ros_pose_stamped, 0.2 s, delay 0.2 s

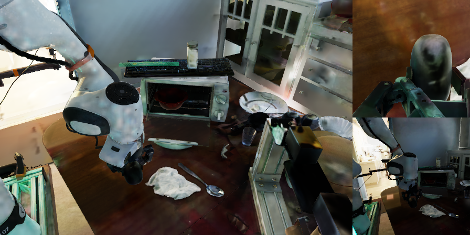R 352 58 73, 2 24 -97, 100 -5 1, 56. Camera 256 -481 678, 34 72 -60, 91 -42 0
pose: {position: {x: 0.3525, y: 0.0584, z: 0.0735}, orientation: {x: -0.720, y: -0.683, z: -0.092, w: 0.082}}
gripper: {position: 0.0564}

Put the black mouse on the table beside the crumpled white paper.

pose: {position: {x: 0.3382, y: 0.0642, z: 0.0282}, orientation: {x: -0.710, y: -0.693, z: -0.088, w: 0.087}}
gripper: {position: 0.0163}
